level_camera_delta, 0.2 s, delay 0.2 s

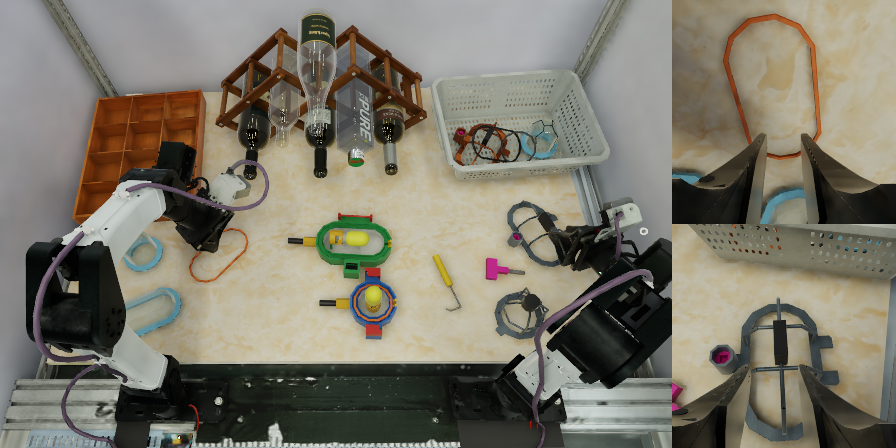R 411 866 455, -32 22 92, 95 7 31, 34. L -290 891 458, 29 94 19, 66 -6 -74, 25. Camera 957, -3 87 48, 100 4 0

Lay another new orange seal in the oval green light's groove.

R500494502506496503499 L479496517499489507495
